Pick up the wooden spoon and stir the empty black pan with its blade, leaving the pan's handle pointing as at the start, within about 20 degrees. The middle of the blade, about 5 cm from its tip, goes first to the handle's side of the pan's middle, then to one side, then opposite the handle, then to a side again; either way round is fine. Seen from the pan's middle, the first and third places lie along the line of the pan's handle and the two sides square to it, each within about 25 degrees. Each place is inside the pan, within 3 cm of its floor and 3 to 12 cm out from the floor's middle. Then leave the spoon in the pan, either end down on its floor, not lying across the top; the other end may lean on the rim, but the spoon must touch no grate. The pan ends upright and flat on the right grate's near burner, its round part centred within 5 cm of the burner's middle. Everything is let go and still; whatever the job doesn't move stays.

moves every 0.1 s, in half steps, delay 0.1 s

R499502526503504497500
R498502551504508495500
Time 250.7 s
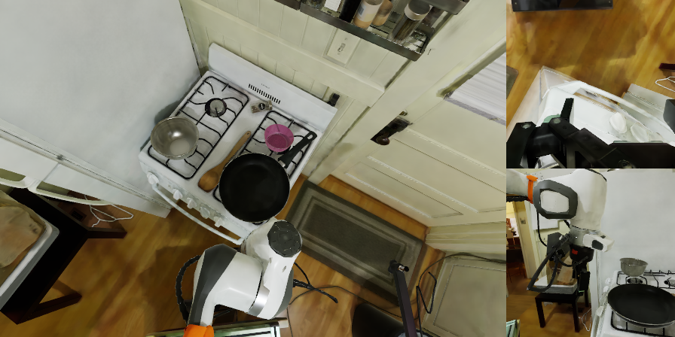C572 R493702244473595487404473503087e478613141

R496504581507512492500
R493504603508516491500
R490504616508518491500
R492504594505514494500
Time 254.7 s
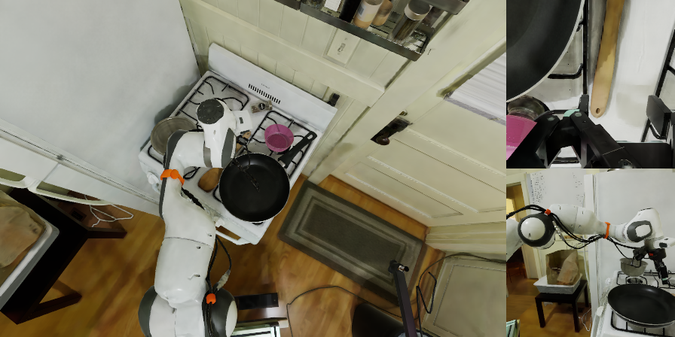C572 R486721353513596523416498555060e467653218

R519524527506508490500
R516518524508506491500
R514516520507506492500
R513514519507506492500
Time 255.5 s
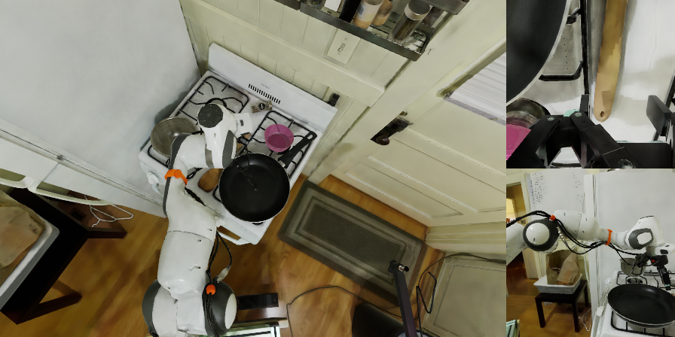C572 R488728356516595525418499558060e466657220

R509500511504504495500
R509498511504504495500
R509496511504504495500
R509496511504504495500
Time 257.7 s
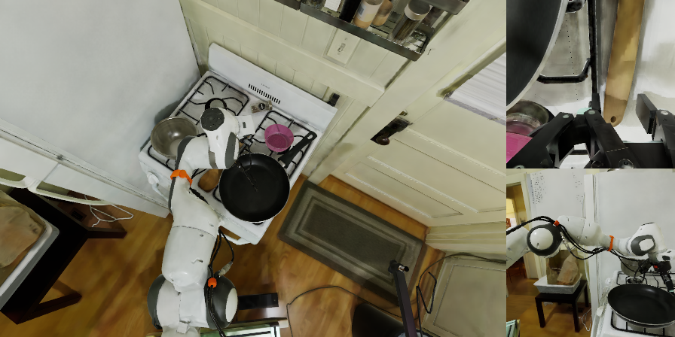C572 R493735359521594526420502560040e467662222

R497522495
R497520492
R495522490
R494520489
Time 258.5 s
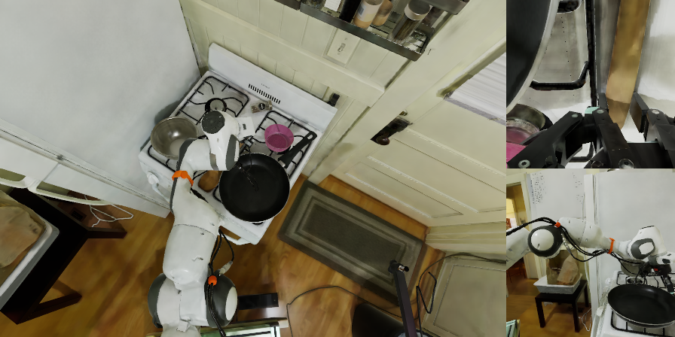C572 R493736360521594528419501559025e466663222

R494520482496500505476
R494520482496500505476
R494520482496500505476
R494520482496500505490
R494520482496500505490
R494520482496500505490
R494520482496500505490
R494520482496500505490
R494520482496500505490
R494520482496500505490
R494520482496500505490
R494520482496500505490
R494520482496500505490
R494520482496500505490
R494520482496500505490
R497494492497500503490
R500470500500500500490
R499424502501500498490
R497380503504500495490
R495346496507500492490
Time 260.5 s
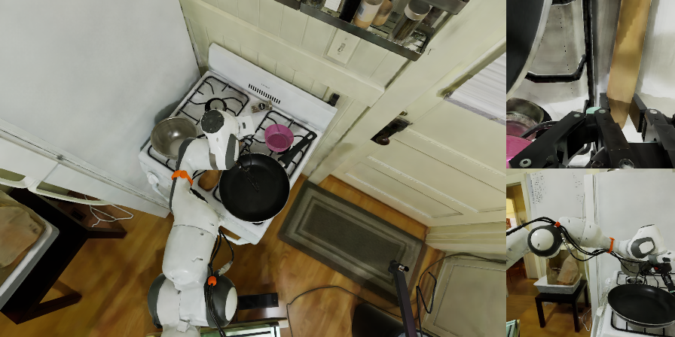C572 R493731361522593530419500559023e466661221

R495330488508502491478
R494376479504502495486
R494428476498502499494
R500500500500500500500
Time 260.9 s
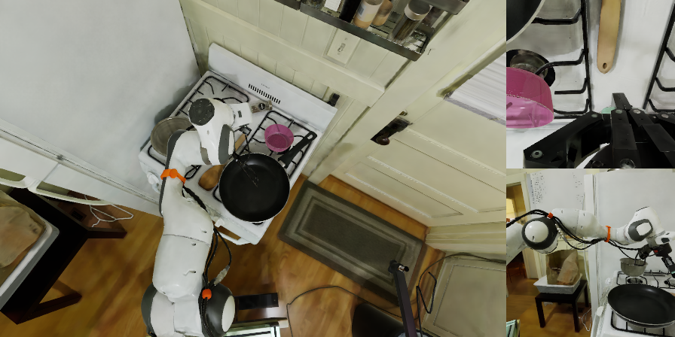C572 R492709363525590536419499558000e466656219

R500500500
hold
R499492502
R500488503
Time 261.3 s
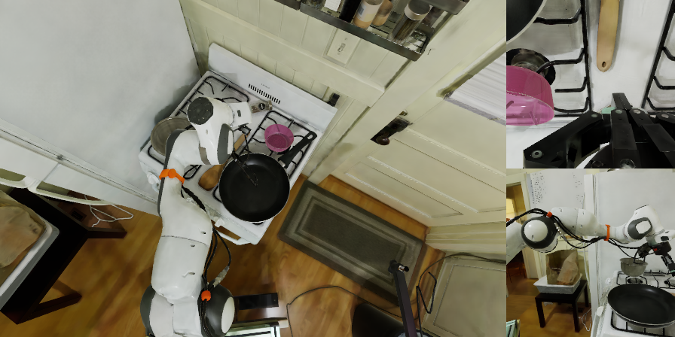C572 R492711363525590536419499558000e466656219

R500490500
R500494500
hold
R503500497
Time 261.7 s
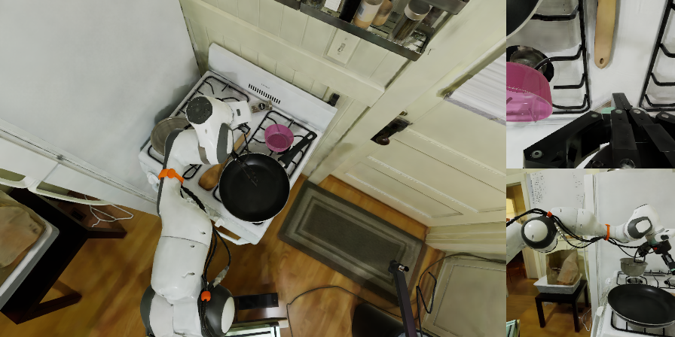C572 R491709363525590537419499558000e466656219

R503502497
R503502497
hold
hold
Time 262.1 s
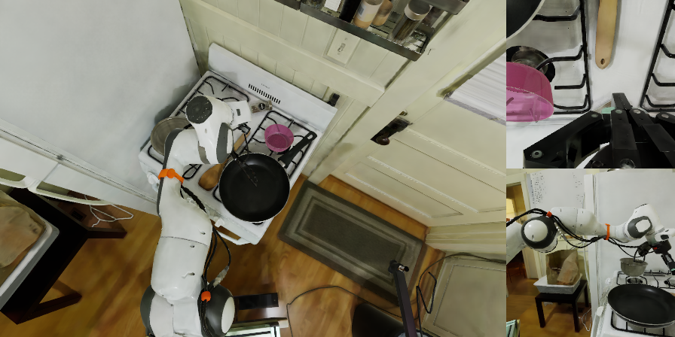C572 R492709362525590536419499558000e466656219

hold
hold
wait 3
R495514493497500503540
R489528485493500508540
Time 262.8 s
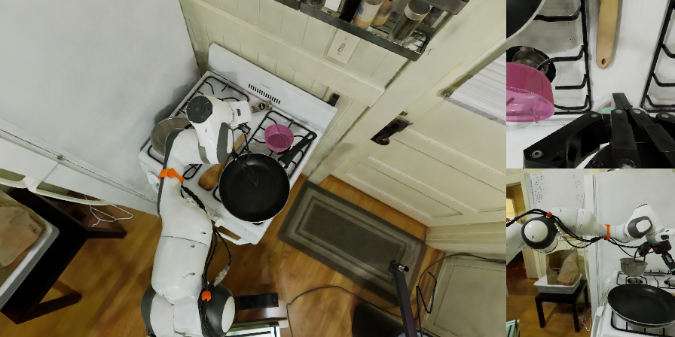C572 R492710362525590535419500558008e466657219

R481546476488500511540
R475556471485500514540
R472556471484500515535
R476540479488500514526
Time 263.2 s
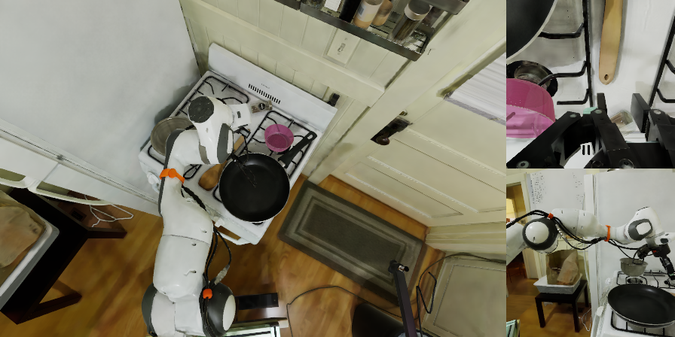C572 R490716359523593529419502559039e466657220

R476532482491500513517
R478526486494500513508
R476526487494500513500
R478524489494500513500
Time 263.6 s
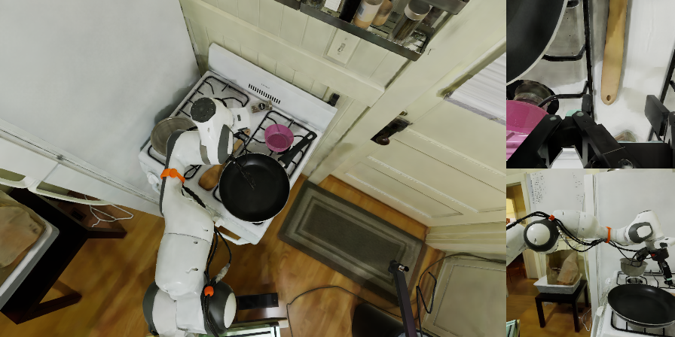C572 R489721356521595524420503559057e466658220

R478524489494498513500
R479522490495498512500
R480520493495498512500
R478518492495498512500
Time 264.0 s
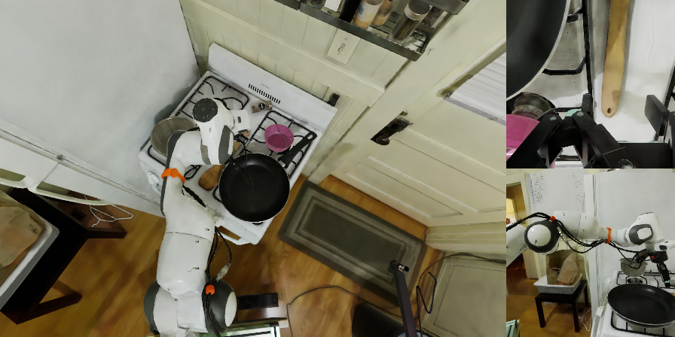C572 R488724355519596521420503560057e466659221

R480514496496498510500
R483508498499498510500
R484504500499498510500
R484504500499498510500
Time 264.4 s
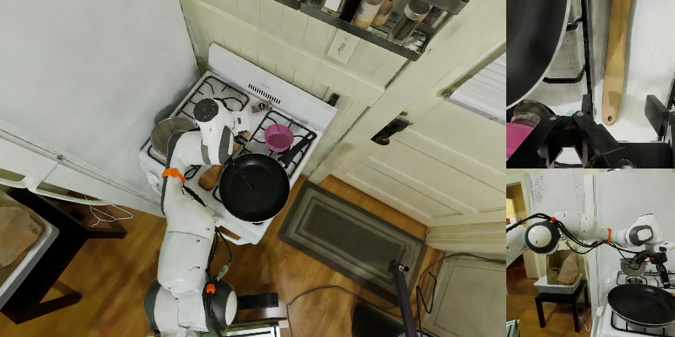C572 R487725354518596520420503560057e466659221

R486502501501498508500
R485502502501498508500
R487502502500496506500
R492502501
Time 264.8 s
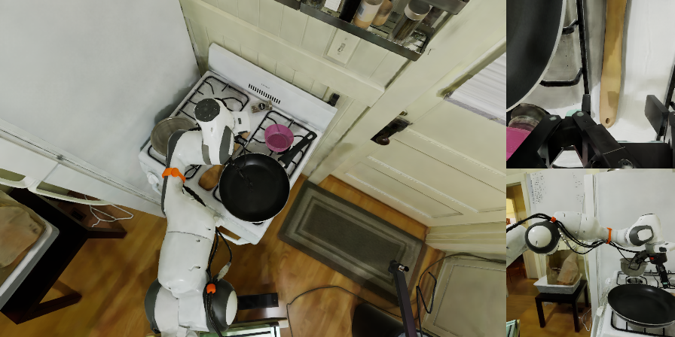C572 R486725354515597520420500560057e467659221

hold
hold
hold
hold
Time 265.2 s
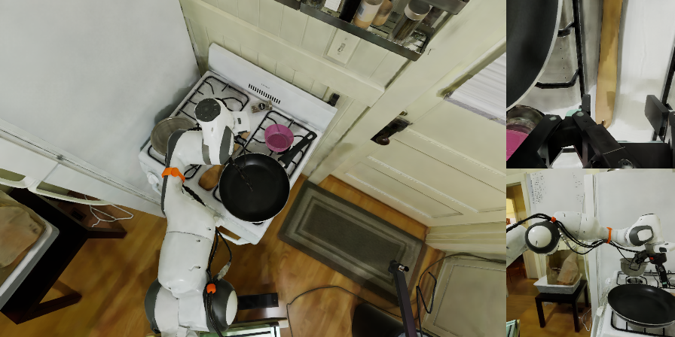C572 R485725354514597520419500559057e467660221

hold
hold
hold
R502520501500500500484
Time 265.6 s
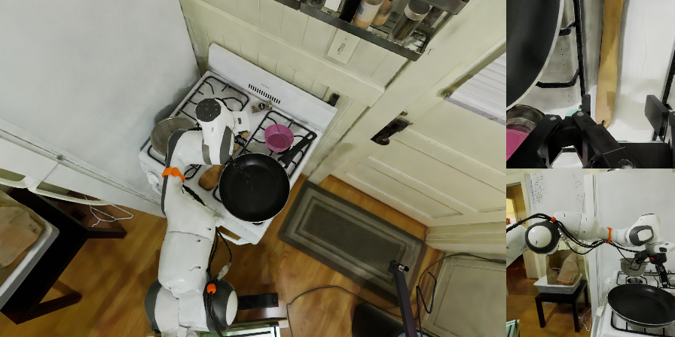C572 R485726354514597520419500559056e467660221

R502538501500500500484
R502548501500500500487
R503548503
R503540505
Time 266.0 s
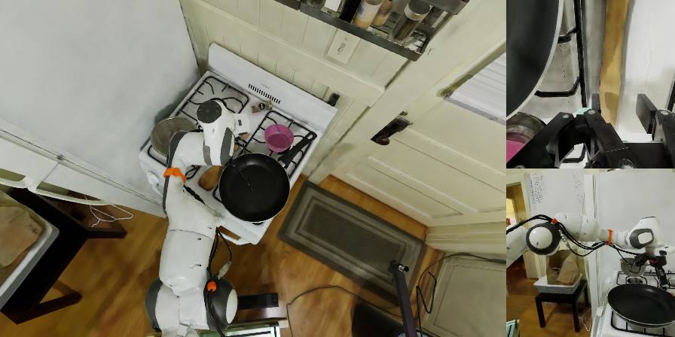C572 R486731354514597518419501559041e467661221

R503530505
R500518506
R500514503
R500514503
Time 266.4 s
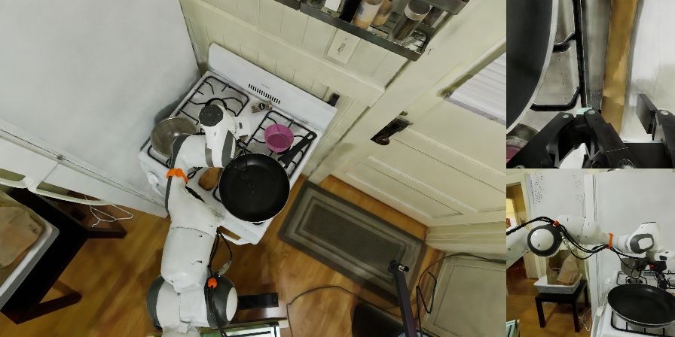C572 R486736354514597518419501559041e466662222

R500516500
R500518500
R498514499
R498510499
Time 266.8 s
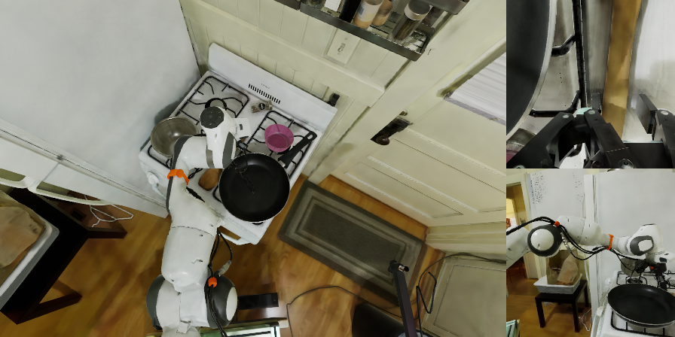C572 R486737354514597519419501559041e466662222

R497510497
R497510497
R497510497
R497510497
R497510495
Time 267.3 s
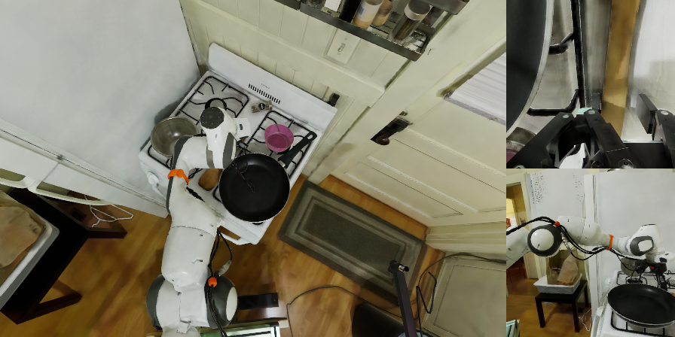C572 R486737355514597520419500559041e466662222

R498510493
R498510493
R498510493
R498510493497498500460
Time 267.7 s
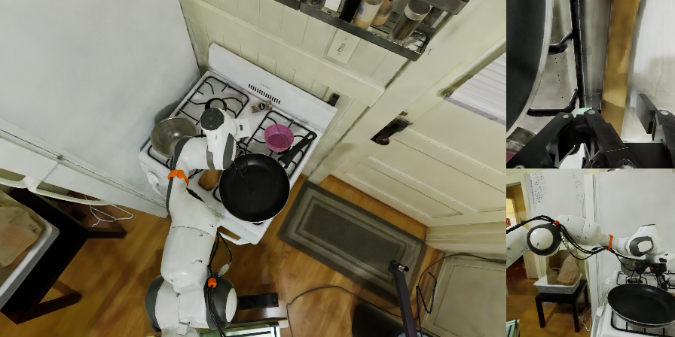C572 R486737355514597521419499559039e466661221

R498510493497498500460
R499510492497498500463
R498508490497500500473
R498508490497500500477
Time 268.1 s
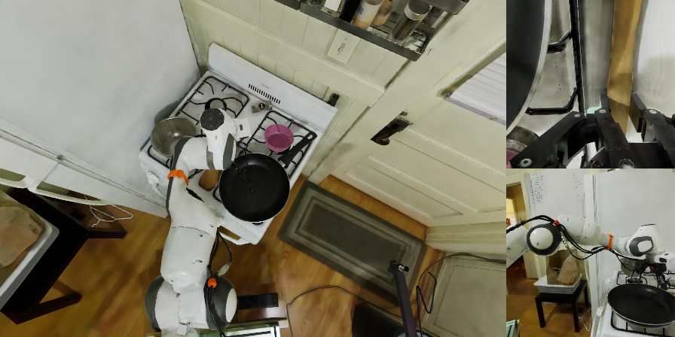C572 R486737355514597521419499558024e466661221

R498508490497500500477
R498508490497500500477
R498508490
R498508490
R498508490
R498508490
R498508490
R498508490
R498508490
R498508490
R498508490
R498508490
R498508490
R498508490
R500488497500500500490
R500468503
R497442503503500500490
R496416505
R495384503505500497490
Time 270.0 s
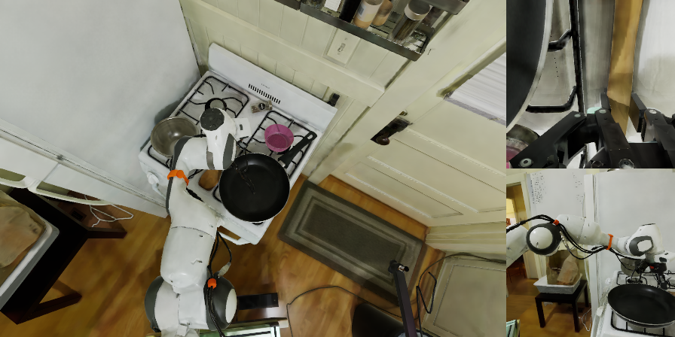C572 R486732356514596524419497558024e466659220

R494362500508500494490
R498354493508500491490
R502354486508502488490
R507394482503502487490
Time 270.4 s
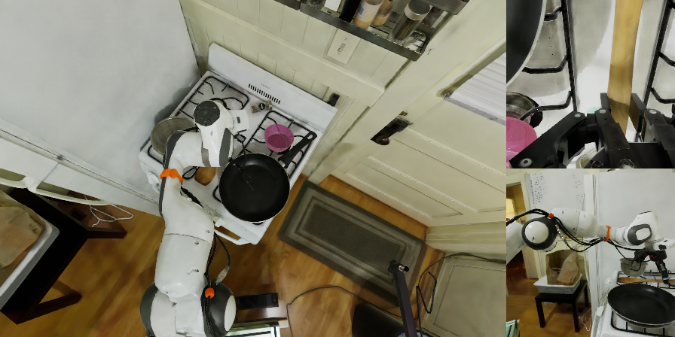C572 R484714358514594531418494557024e466654218

R510434479499502489490
R513468479495504490490
R516484482494504492490
R516486482494504492490
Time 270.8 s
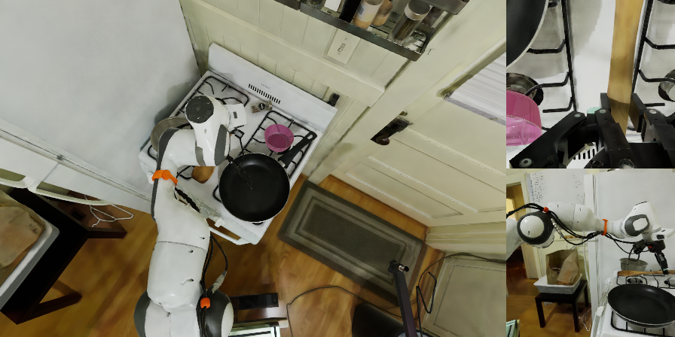C572 R484710357515594531418494556024e465651216

R516482485495504490490
R510480488495504493490
R504482493498504496490
R500486497
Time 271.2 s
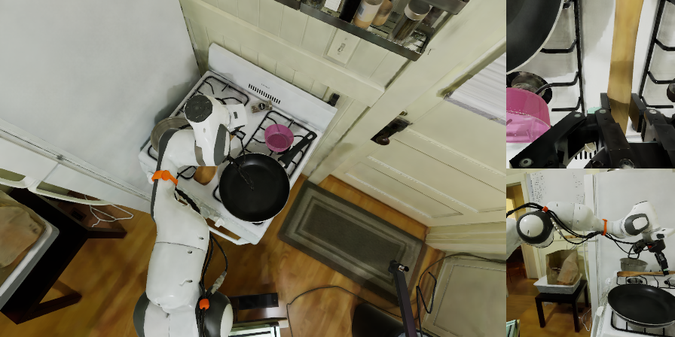C572 R485708355518594529418498557024e465651216

R499494502
hold
R500504503
R502504504
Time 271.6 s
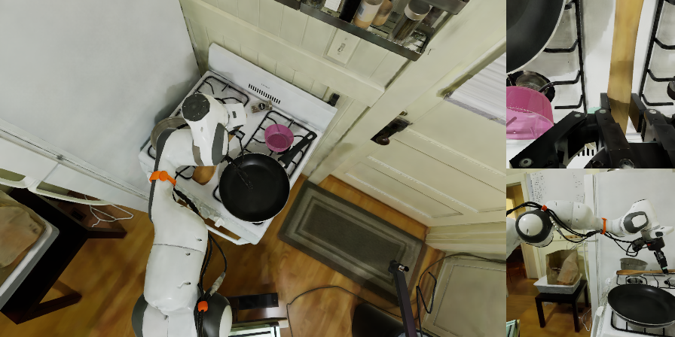C572 R485707355519594529418498558024e465650215

R502504504
R502502504
R502502504
R502502504
R502502504
R502502504
R502502504
R502502504
R500500503
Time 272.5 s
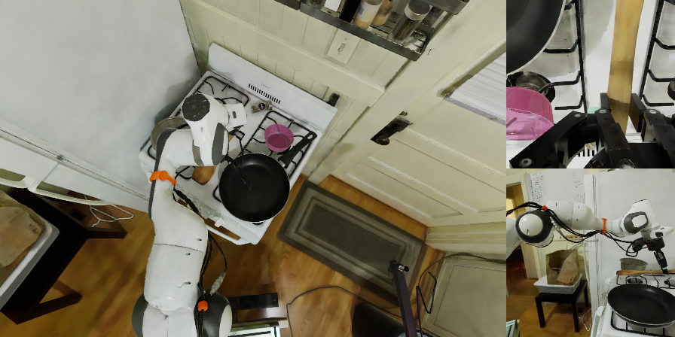C572 R485708355519594529419498558024e465650216

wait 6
R509494502501492498490
R519488503505484497490
R533478502510468495490
R543470500514456493490
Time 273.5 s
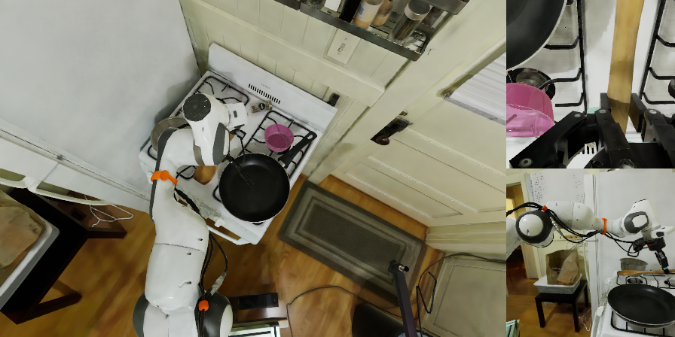C572 R489706357519592533415499552024e466649215

R544468486515448495490
R538468472515444498490
R528476458517442499490
R521486449517442502490
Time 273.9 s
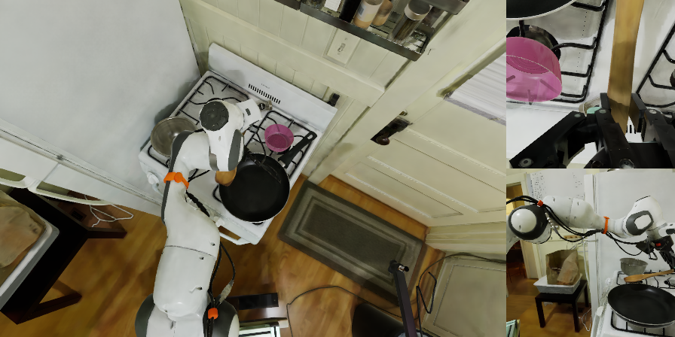C572 R498702358516589543406501533024e470644211

R516502442516440503490
R515514437516440503490
R517524438519444503490
R518528439519446503490
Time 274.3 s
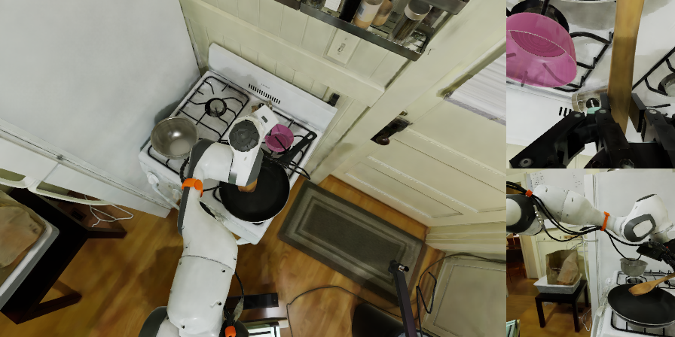C572 R504704354502585552400498507024e476638206

R525534456516458503490
R531534474513470501490
R510520506510482501490
R487506536508490499490
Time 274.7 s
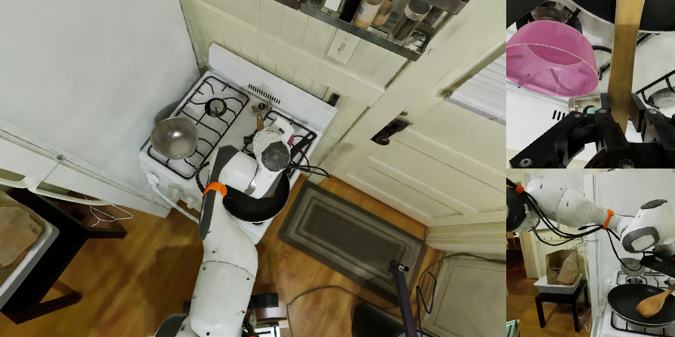C572 R512709350492583555400497491024e482636204

R457498555510492501490
R439492567510494501490
R428494559510496501490
R420494547508498499490
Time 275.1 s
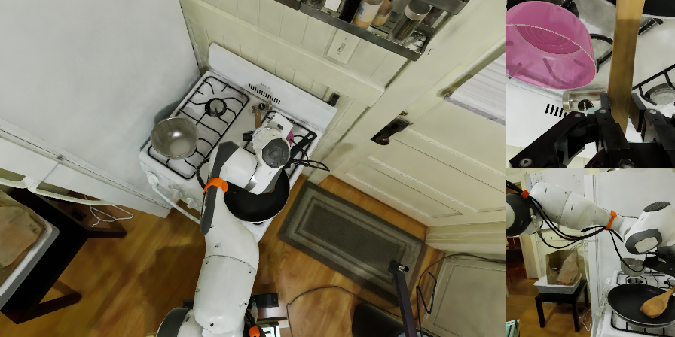C572 R506708357490581557401497487024e482639206

R415496527506500500490
R416496512
R424498487
R433502468
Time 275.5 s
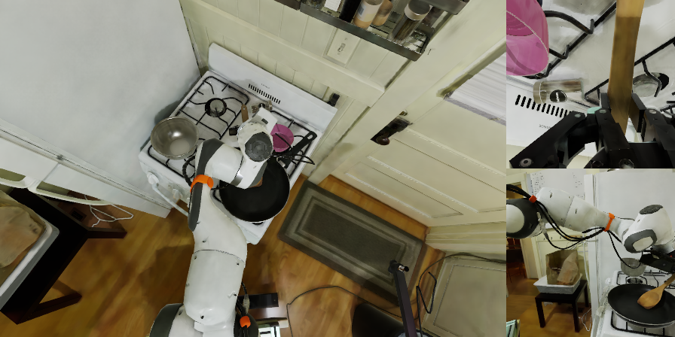C572 R493708361488580559401496486024e479640208

R448508441498502496490
R457508418497502495490
R476506402494504495490
R488506392494504495490
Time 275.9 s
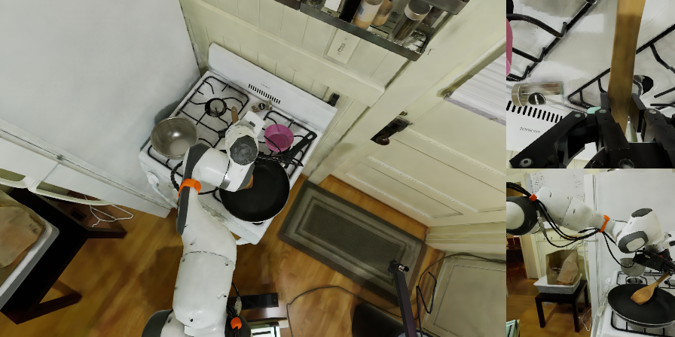C572 R486710355489581558401496486024e476636204

R509506389494504495490
R524506391495502496490
R541506401495502496490
R553506411
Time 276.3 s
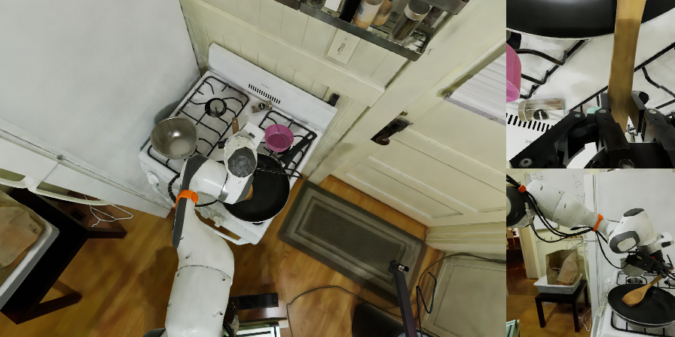C572 R489711346491583555401496488024e476631199

R563504430
R569502448500496497490
R567498471
R562496490
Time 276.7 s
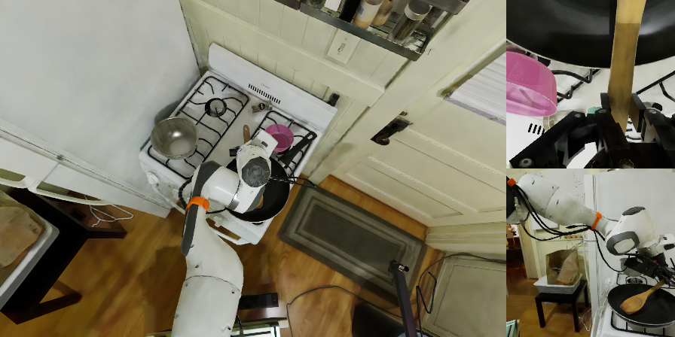C572 R501712341493584554401498490024e478629196

R536504510499494502490
R516512530496494502490
R498516533496494502490
R479520527494494500490
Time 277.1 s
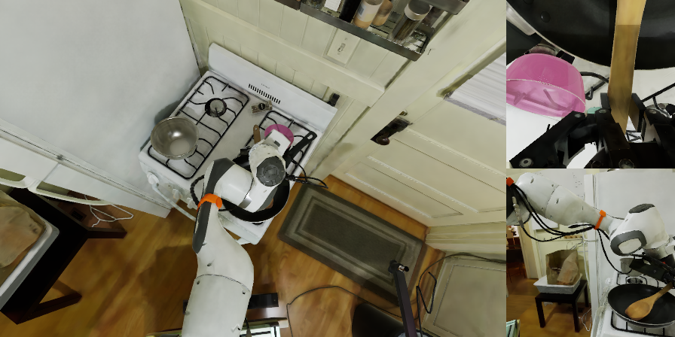C572 R507712343493584553401498489024e480631198

R470520516494496500490
R462514510493496499490
R465510504494498498490
R470506498
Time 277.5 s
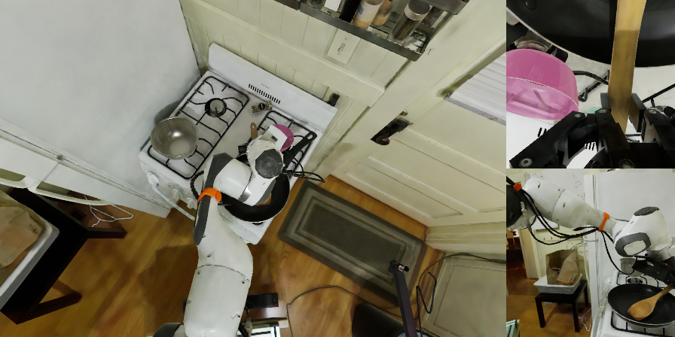C572 R503714345491585552401497488024e480633200

R476506495
R477508493496500499490
R478508492
R478508492494500498490
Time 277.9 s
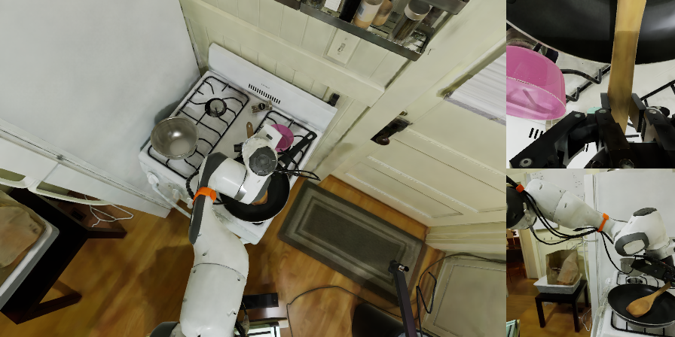C572 R500715346491586551401497487024e479633201

R481508491494500498490
R487506491
R491504492
R494504492
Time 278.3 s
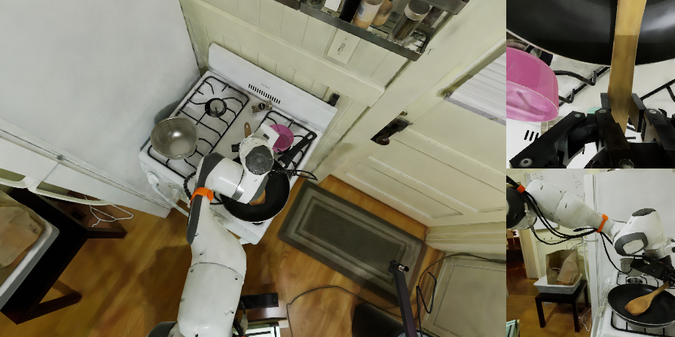C572 R499715346491586550401498487024e478633201

R494504492
R494504492
R492502493
R494502495
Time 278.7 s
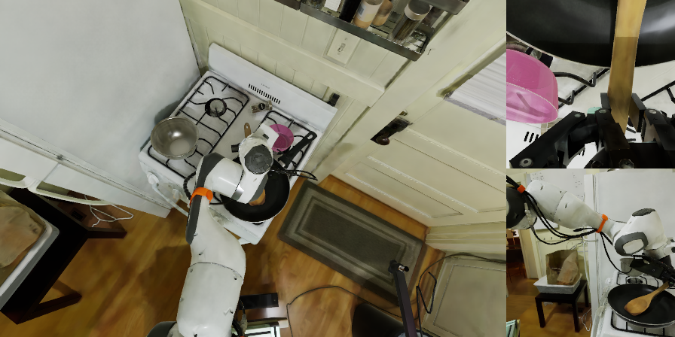C572 R498716345492587549401498487024e478633201

R497500495
R501500496
R501500496
R501500496
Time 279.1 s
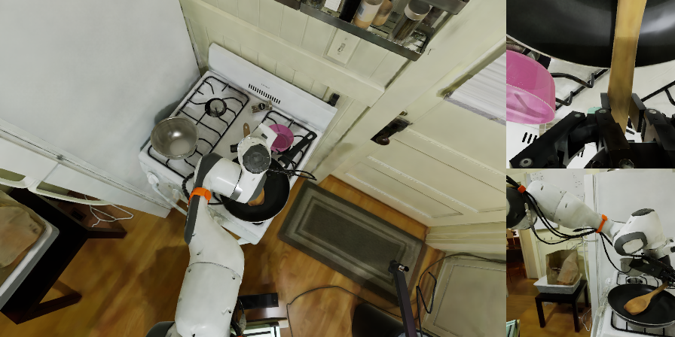C572 R498716345492587549401498488024e477633201

R500500497
R498500496
R498500496
R498500496
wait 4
R500496497
R500496497
hold
hold
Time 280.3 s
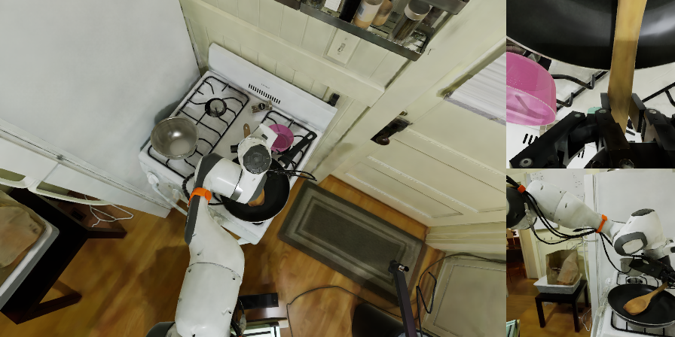C572 R498716345492587549401498488024e477633201

hold
hold
hold
hold
R500500503500500500523
